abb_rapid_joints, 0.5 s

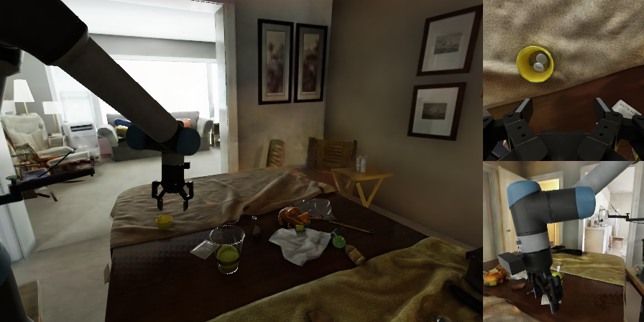R joints -162 -71 111 -122 -92 -33, 436 274 103, -13 -9 -99, 78 -63 -5, 75. Camera 126 -455 478, 63 73 -26, 76 -65 -1
MoveAbsJ [-161.7,-70.8,111.4,-122.1,-92.3,-32.9], vmax, fine, tool0;
g_MoveTo 75.0;

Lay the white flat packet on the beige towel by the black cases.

MoveAbsJ [-177.4,-58.3,102.5,-107.1,-96.7,-13.2], vmax, fine, tool0;
g_MoveTo 75.4;
